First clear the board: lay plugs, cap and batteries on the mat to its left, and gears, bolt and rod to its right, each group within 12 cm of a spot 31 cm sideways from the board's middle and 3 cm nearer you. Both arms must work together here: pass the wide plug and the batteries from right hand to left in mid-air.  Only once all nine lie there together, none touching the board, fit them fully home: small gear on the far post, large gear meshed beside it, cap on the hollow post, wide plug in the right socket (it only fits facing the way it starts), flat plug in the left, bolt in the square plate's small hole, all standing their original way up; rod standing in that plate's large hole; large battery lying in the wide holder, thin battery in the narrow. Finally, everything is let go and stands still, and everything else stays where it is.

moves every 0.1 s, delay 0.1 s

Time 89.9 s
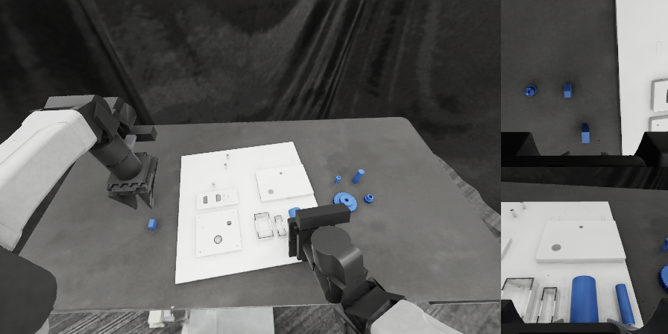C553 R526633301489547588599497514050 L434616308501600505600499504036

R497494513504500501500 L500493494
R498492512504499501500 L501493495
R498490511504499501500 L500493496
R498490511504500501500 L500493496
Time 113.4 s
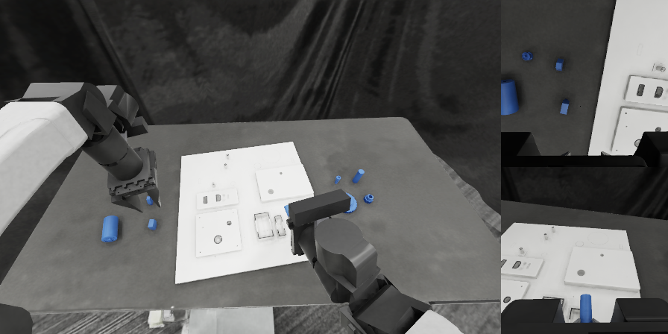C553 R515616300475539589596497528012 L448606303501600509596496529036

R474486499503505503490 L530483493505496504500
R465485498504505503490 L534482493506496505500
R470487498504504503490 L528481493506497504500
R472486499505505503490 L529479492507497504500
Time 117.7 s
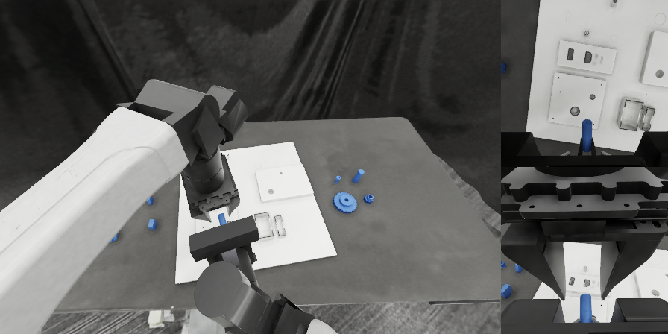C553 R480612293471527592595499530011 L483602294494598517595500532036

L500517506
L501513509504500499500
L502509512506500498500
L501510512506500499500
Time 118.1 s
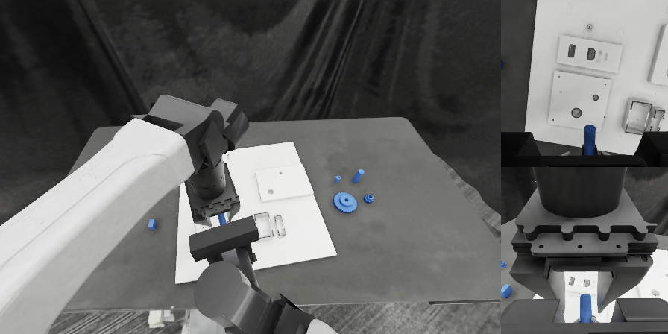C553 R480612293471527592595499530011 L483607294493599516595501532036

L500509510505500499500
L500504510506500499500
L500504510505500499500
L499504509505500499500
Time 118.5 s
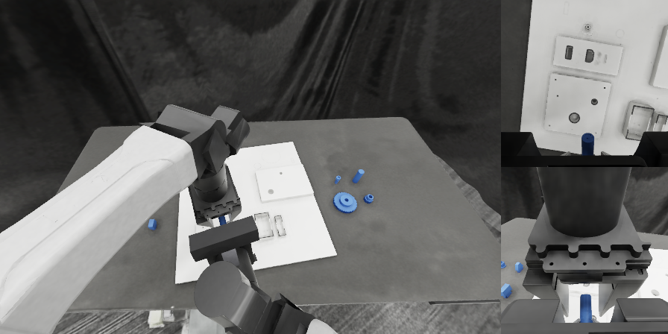C553 R481612293471527592595498530011 L484610295493598516595501532036

L499506509505501499500
L499505508504501499500
L499502508504500499500
L499499508505500499500
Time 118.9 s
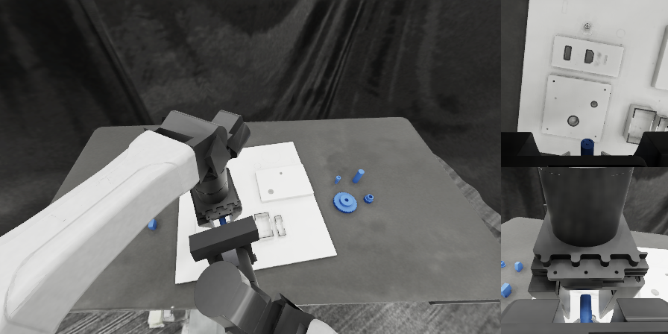C553 R481612293471527592595498530011 L484612295494598517595501532036

L498499507504500499500
L498499507504500499500
L498498506504501500500
L498498505503500500500
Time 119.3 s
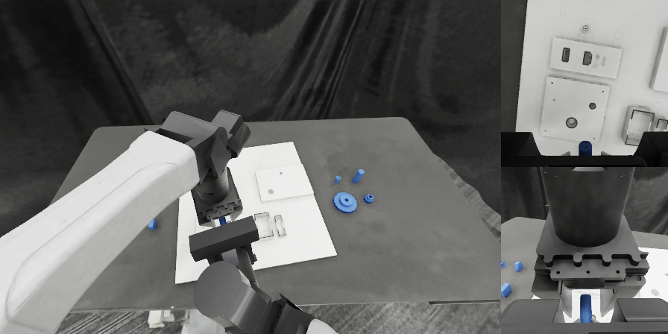C553 R481612293471527592595498530011 L484612296494598518595500532036

L498497504
L498497502
L499498501
hold
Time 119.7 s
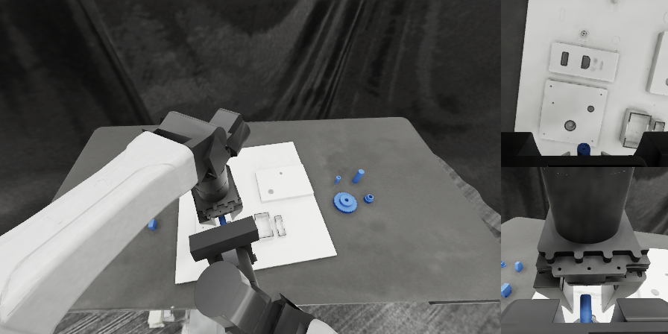C553 R481612293471527592595498530011 L484611297494598521595499532036

hold
L499502499
L499503498
L499503498
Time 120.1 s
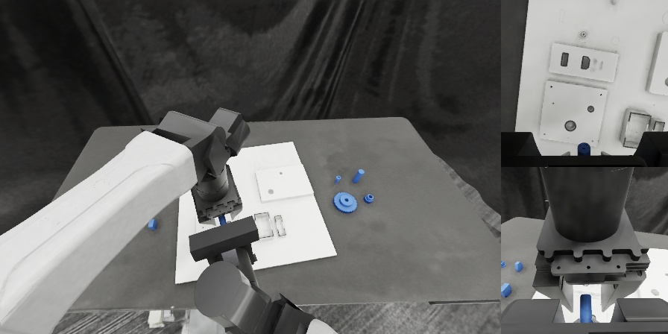C553 R481612293471527592595498530011 L484612297494598520595499532036

L500502499
hold
hold
hold
L500499500501500499464
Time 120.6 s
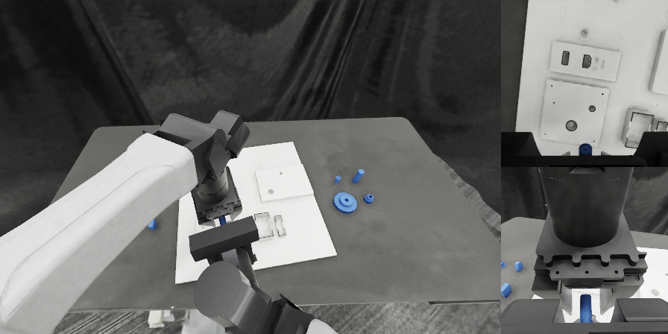C553 R481612293471527592595498530011 L484612297494598520595500532036

L500499500501500500464
L500499500500500500479
L501499500500500499488
L500499500500500499488
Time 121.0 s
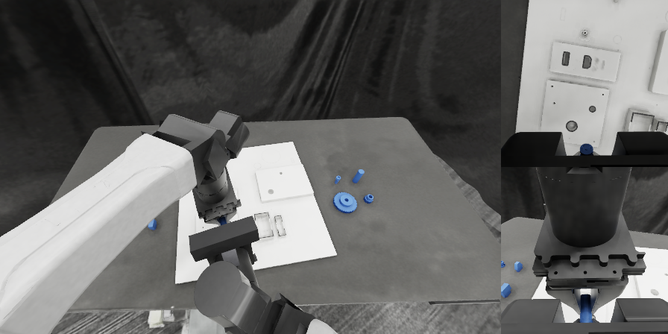C553 R481612293471527592595498530011 L484612297494598520595499532012

L501499500500500500488
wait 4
R501499497500500500525
R503498494500500500525
R512496489500501500523
R520495484
R536495485499503500500
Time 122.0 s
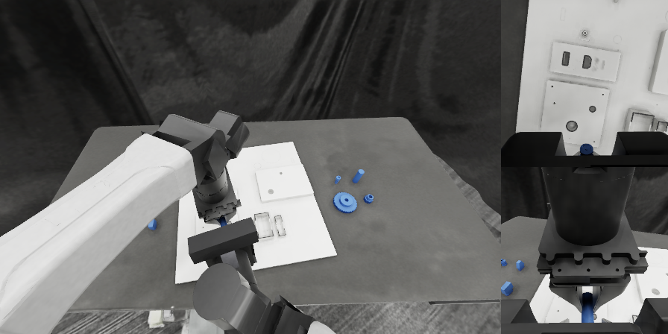C553 R482611291470527592595498531036 L484612297494598520595500532012

R546497488499506500500
R541501493498506500500
R543507500498507499500 L497500500
R548511507497508499500 L493502500499501500490
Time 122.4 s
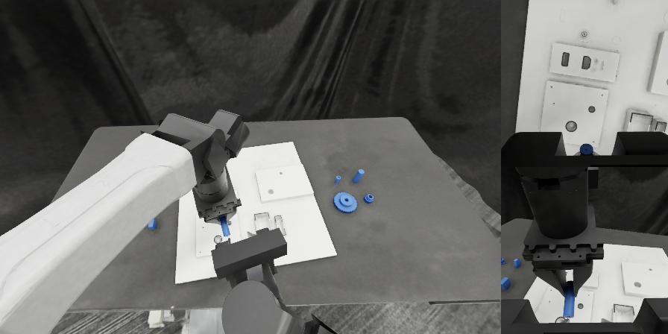C553 R491609288472526592596499529036 L484612297494598521595499532012

R553513509496509499500 L491502500
R539509506497506499500 L492502500
R535508506497504500500 L485504500498502499490
R536511507497504499500 L480505500497503499490
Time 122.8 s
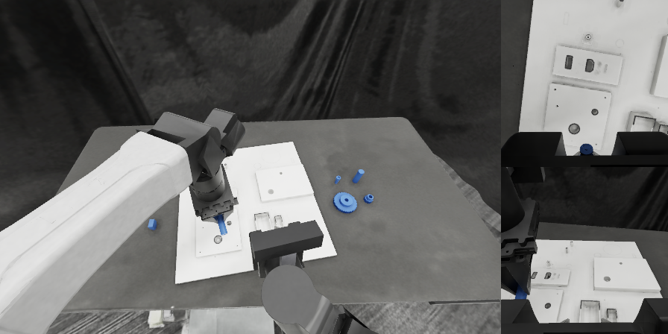C553 R504610292481528594598499520036 L481612298493598521595500532012

R546514510496506499500 L475506500497503499490
R537512506497504498500 L480507498497503499490
R535511506497503498500 L478509498496505498490
R536511506497503498500 L473510499495506498490
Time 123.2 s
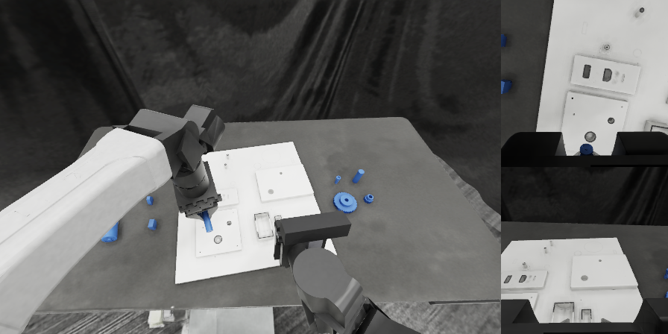C553 R515612297487531594599500513036 L472612299492598519595501533012

R544512509497505498500 L467511500495506497490
R536511506498503498500 L472510500496505497490
R533511505498502498500 L471511500496506497490
R534510506498502499500 L471510500496507497490
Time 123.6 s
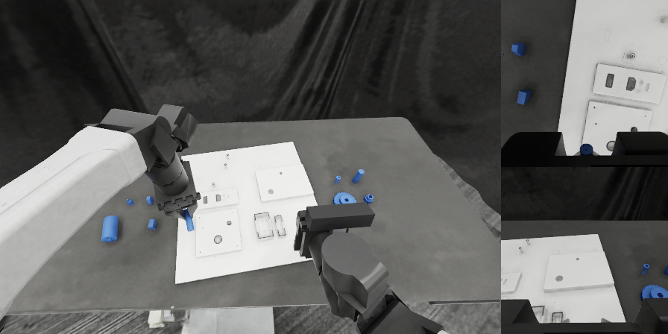C553 R528616301494534594600500506036 L461614301492598516595502532012

R541509510498504499500 L467511501495508497490
R532506507 L475511499495507497490
R530507507499502499500 L471513500495507497490
R532509508499502499500 L470515500494508497490
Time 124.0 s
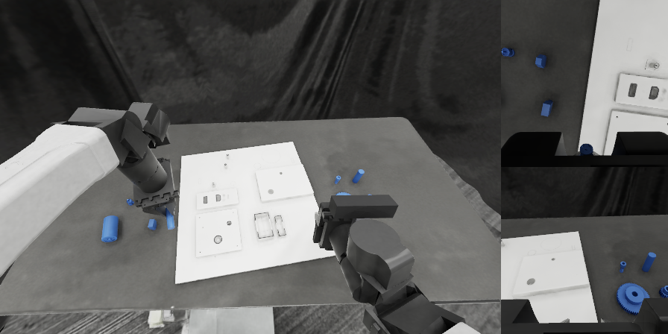C553 R539617305500536593600500500036 L449614302494599514596502529012

R541511512499504499500 L465517501493508497490
R532510510499503499500 L474517501493507497490
R529508511500502499500 L473521502492506497490
R530504514501502499500 L473525501491507497490
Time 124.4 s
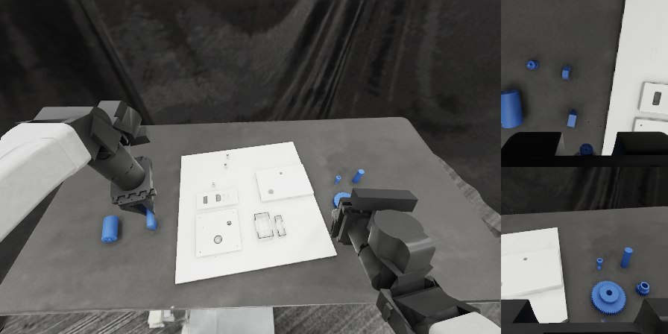C553 R551621307506541591600499494036 L438614303494599514596502527012

R539503518502504499500 L470528500490508497490
R531498517503503499500 L478526498491507497490
R529494519504502499500 L477529497491506497490
R530493521505502499500 L480531497492506496490
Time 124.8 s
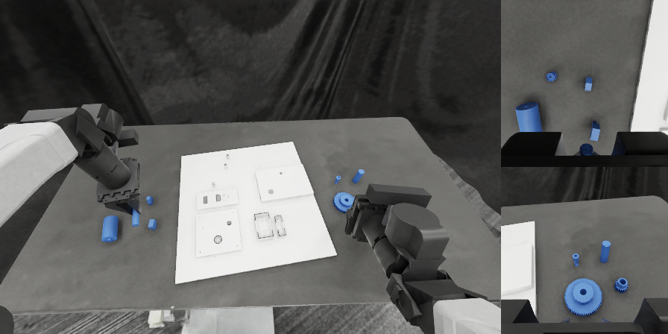C553 R561625310511544589599499488036 L428618304495599510597503523012

R535494521504503499500 L481534499492506496490
R526495516504502498500 L488531500493505496490
R520494514504501498500 L492531502495504496490
R518494514504501498500 L496530503497504496490
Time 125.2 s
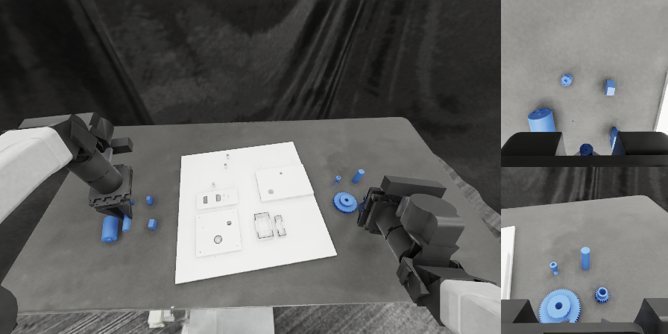C553 R570626314515545588599499484036 L422623303496600505598503520012

R521495514504502498500 L497530504498503496490
R521495512504502498500 L497532503497503496490
R516494511504501498500 L498533499496502496490
R511493509504500498500 L500534497495502497490
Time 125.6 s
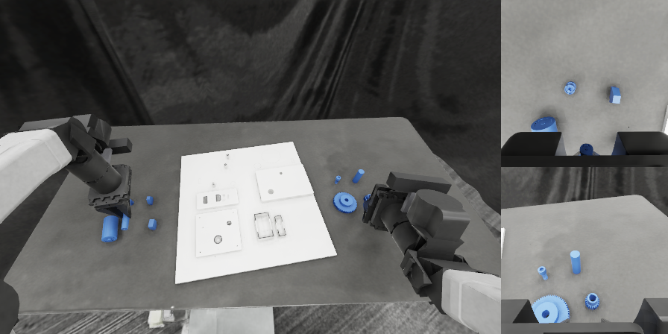C553 R575627316517545587598499481036 L420625305496600508598503519012

R507492508504500498500 L502533496495502496490
R506493507504500498500 L503534495494502496490
R506493507504500498500 L504534495494502496490
R506493506504500499500 L504534494494502496490
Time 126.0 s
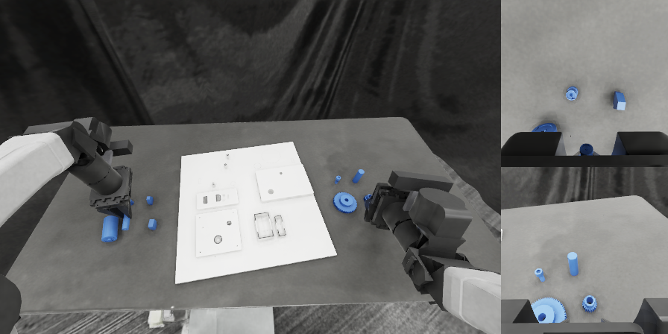C553 R575626316517545588598499481036 L420627306496600508598503518012

R506494506504500499500 L504532493494501496490
R505494506504500499500 L504529493495501496490
R503496504503500499500 L504527493495501496490
R501497503 L504526493495501496490
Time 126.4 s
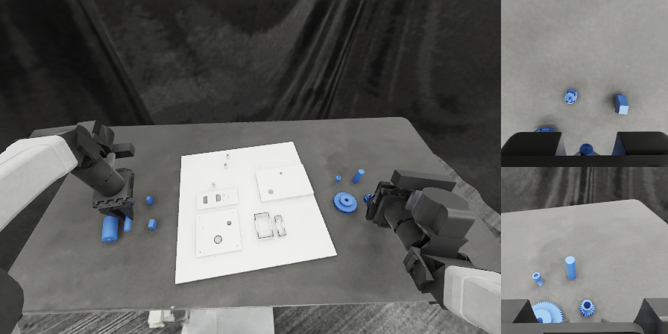C553 R576625318517543589598498481036 L420629306496600507598503518012

R501498501 L504525494495501496490
L504524494495501496490
L503522493495501497490
L502514495496501498490
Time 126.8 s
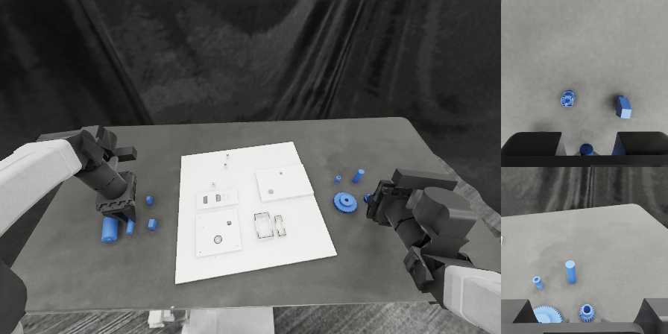C553 R577624318518541589598498481036 L421635304499600503598501518012

L501505499
L500499502
L500498502
L500498502
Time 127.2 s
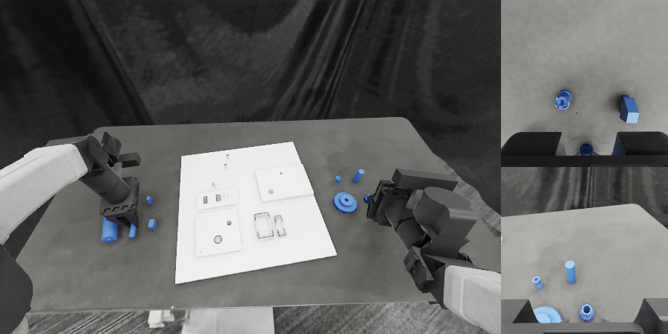C553 R577624318518541589598498481036 L421636304499600502599500517012

L500498502
L500498502
L500498502
L500498502
L500498502
L500498502
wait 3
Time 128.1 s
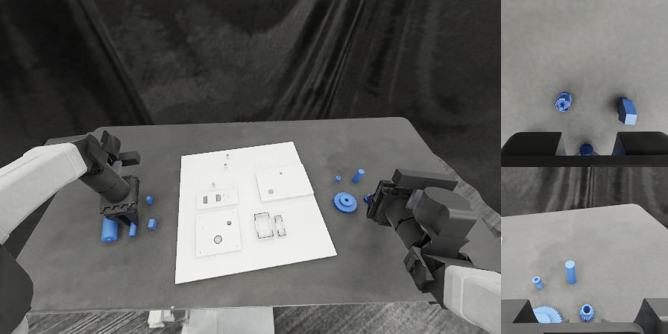C553 R577624318518541589598498481036 L421635305499600503599500517012

hold
L500496498500500500523
L500492498500500500523
L500481497500500500521
L501471497
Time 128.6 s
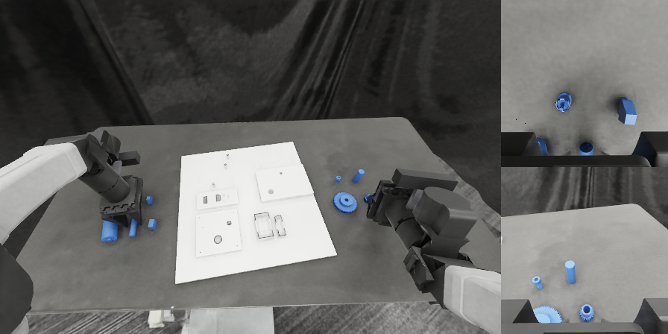C553 R577624318518541589598498481036 L421635305499600503599500517035

L501455494
L502444490
L502438487501500500500
L502436485503500501500
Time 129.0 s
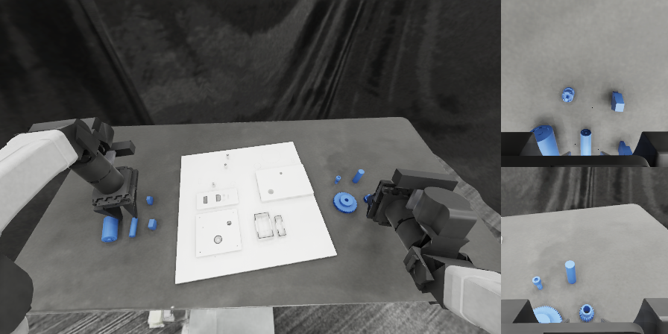C553 R577624318518541589598498481036 L420622306499600504599500517034

L500442487508499502500
L499449490513499503500
L496463497519498504500
L494478503523498504500
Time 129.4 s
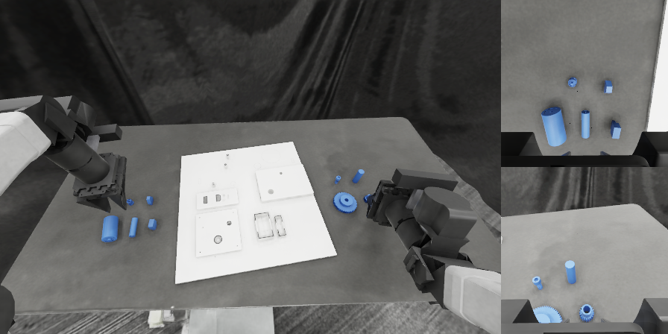C553 R577624318518541589598498481036 L421611304497599513599500517034

L491492512527498505500
L488497522531498506500
L488496528534498507500
L487492533536497507500
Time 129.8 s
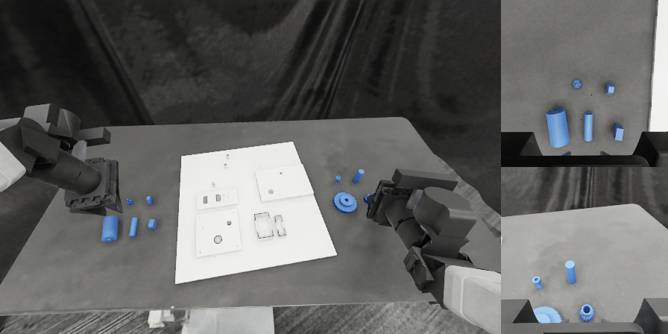C553 R577624318518541589598498481036 L419614304494595531598501519034

L488492534536498507500
L487494533535497507500
L489500528531498506500
L490502524526498505500
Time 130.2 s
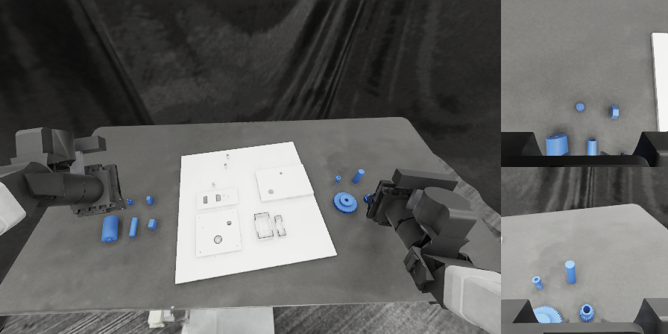C553 R577624318518541589598498481036 L417621309488583555598501520034

L492496521521498504500
L494493517517498503500
L495492514514499502500
L497497507510499501500
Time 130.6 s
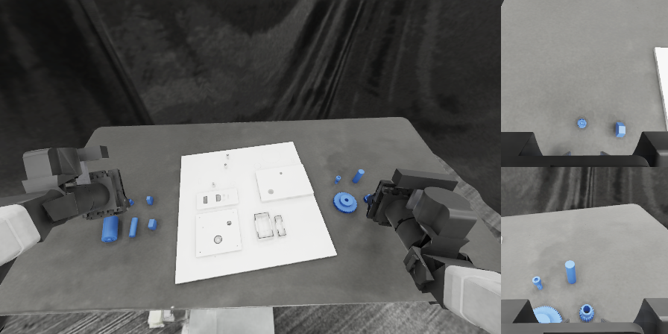C553 R577624318518541589598498481036 L415624314486576564598501521034

L498501503507499501500
L498502500505499501500
L499504499504499500500
L499506498503499500500
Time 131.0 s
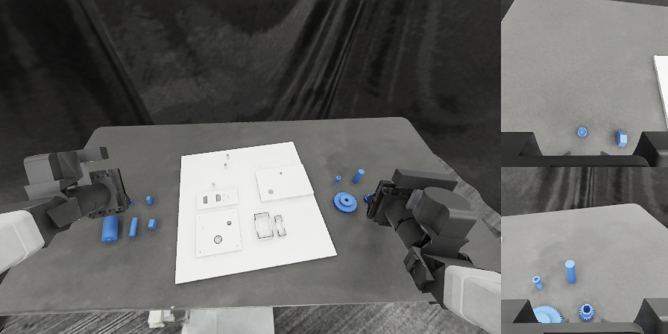C553 R577625318518541589598498481036 L415624315485573567598501521034

L499509497
L499510496
L500509496
L500508495
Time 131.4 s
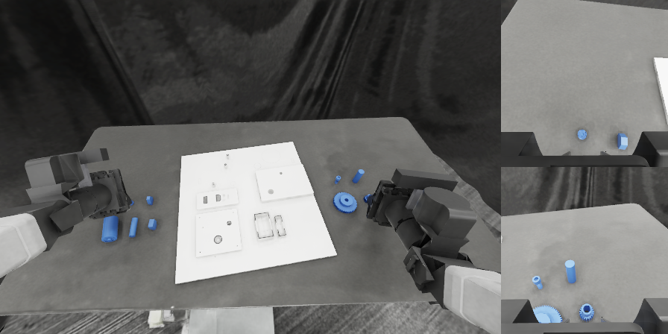C553 R577625318518541589598498481036 L415625315485571568598501521034

L500507495
L500507495
L500508494
L500506495
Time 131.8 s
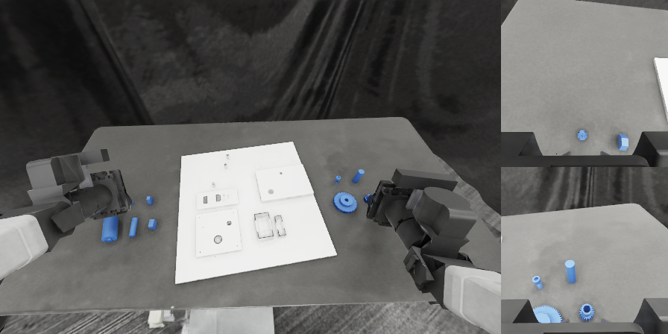C553 R577625318518541589598498481036 L415627315485572568598501521034

L499502497
hold
L500498501
hold
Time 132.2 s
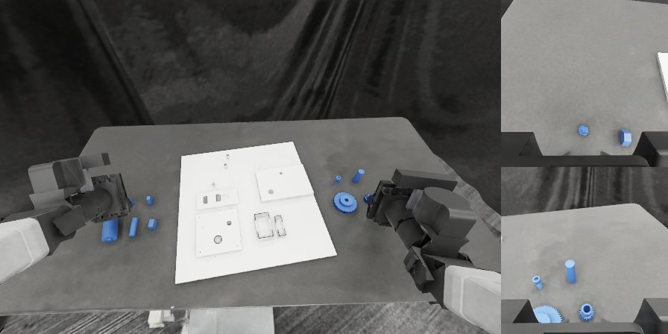C553 R577625318518541589598498481036 L414627314485572568598501521034

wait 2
L500500501
L499502503
L498507508
L496511512
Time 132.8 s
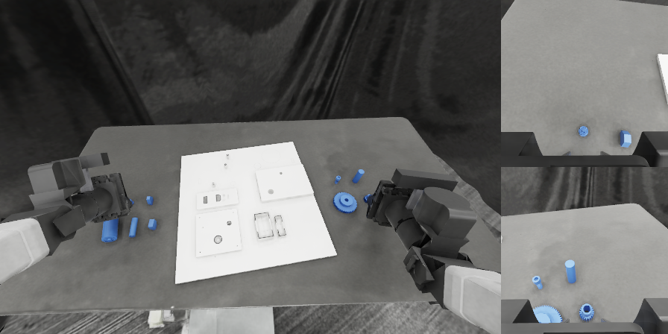C553 R577625318518541589598498481036 L414627315485571569598500522034

L496511511
L496508512
L495501516
L495499518503500501500
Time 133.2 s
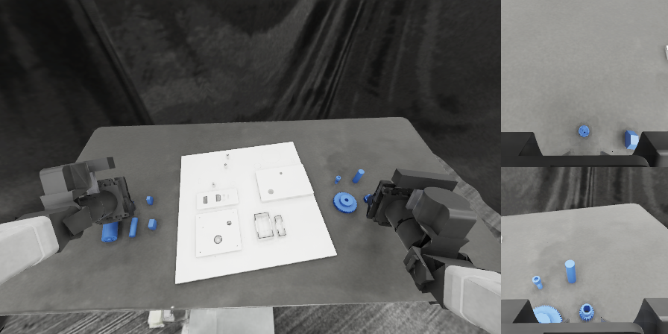C553 R577625318518541589598498481036 L414633315485573566598500522034

L495499519503500501500
L495496516503500501500
L495496516503500501500
L495497516503500501500
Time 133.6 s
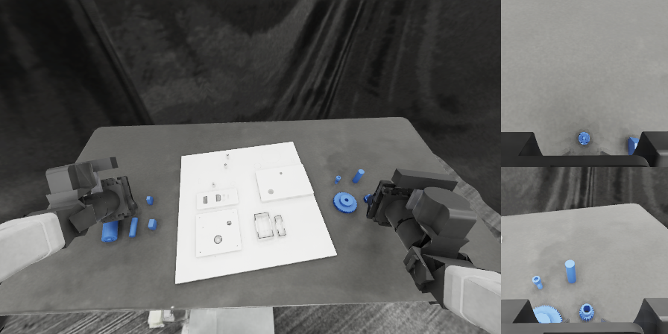C553 R577625318518541589598498481036 L414635317485573566598500522034

L495499517503500501500
L496498515
L496497512
L496496510
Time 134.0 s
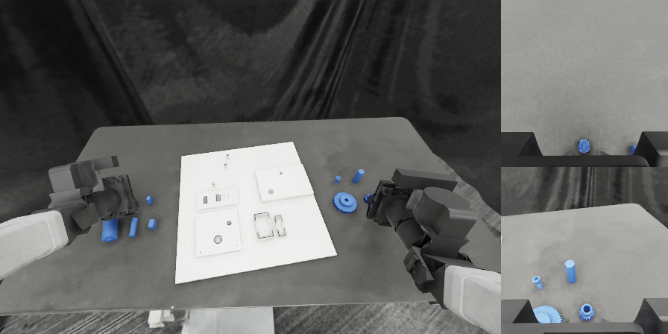C553 R577625318518541589598498481036 L413636319485573567598500522034

L497496510
L496496510
L496496510
L497496508
L498497504
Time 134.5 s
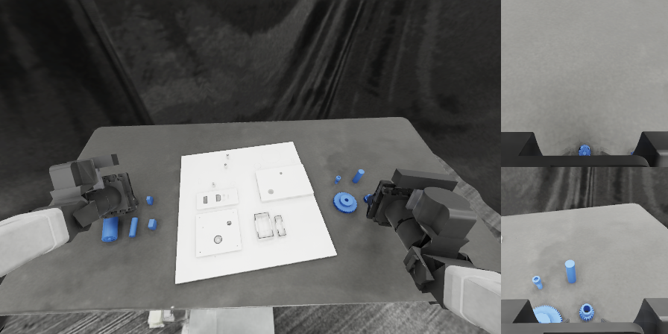C553 R577625318518541589598498481036 L413635321485572568598500522034

L499497502
hold
hold
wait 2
L500500500500500500466
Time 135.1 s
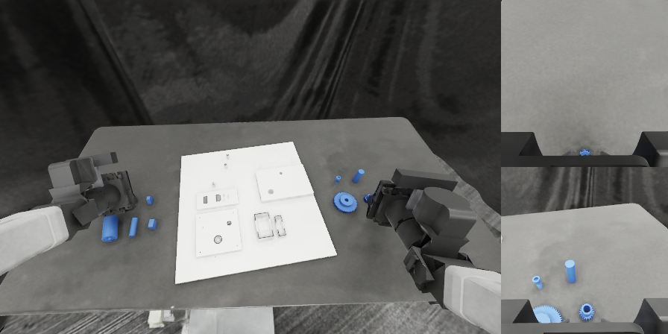C553 R577625318518541589598498481036 L412635321485571568598500522034

L500500500500500500466
L500500499500500500480
L500500500500500500490
L500500500500500500490
